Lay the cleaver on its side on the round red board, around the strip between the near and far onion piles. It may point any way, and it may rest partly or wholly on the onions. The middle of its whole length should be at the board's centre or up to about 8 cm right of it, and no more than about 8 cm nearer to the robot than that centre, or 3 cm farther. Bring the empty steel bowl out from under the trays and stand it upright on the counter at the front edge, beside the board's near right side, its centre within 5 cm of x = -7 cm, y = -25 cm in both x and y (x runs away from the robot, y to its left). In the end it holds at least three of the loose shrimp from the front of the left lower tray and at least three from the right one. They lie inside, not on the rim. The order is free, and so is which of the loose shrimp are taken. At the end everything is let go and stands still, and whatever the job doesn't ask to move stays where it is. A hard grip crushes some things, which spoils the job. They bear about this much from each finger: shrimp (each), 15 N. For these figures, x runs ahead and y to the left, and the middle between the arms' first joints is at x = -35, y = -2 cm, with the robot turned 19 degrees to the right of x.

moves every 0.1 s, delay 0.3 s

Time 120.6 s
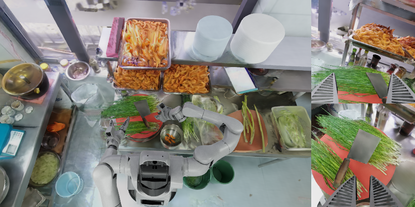C562 R504829398461584536568500573030e607755335 L440807378507538592595470504119e445763216

R463466536506491503500
R466466536507493504500
R471472530507494503500
R474476528506495503500
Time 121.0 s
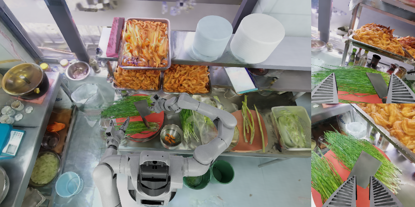C562 R490818412452579538559498580030e598754345 L440807378507538592595470504119e445763216

R473479528506495503500
R473483528507495503500
R473484526507495503500
R473487527507496503500
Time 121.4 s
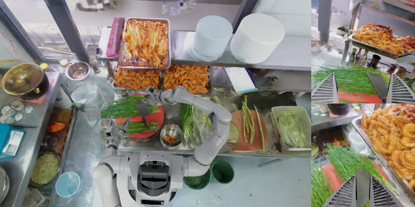C562 R479809423446575539552494585030e591751351 L440807378507538592595470504119e445763216

R472489528507496503500
R474490525507496503500
R473492525507496503500e481507504
R472495527508495503500e479509503
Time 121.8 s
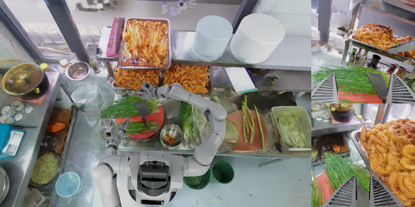C562 R469806433441570541547489587030e584750355 L440807378507538592595470504119e445763216

R474498521506496504500
R478500518505497503500
R481500517505497502500
R483499515505498502500
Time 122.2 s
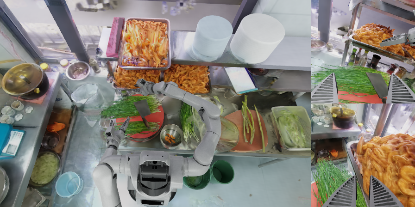C562 R460804443436563543542483589030e577752357 L440807378507538592595470504119e445763216

R486498513504498502500
R489500510503498501500
R493499507
R494498506502499501500
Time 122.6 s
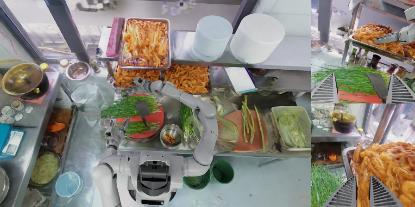C562 R453805449433559544540479589030e572753358 L440807378507538592595470504119e445763216

R495498506
R495499506503499500500
R495499506
R495499506
